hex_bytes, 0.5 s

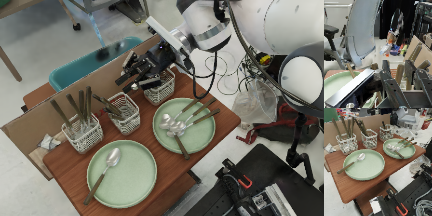R -108 602 471, -77 17 -62, -63 -2 77, 31. Camera 822, 0 84 55, 100 0 0

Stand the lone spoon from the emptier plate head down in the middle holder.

96968F9FB91E4A87A37AF
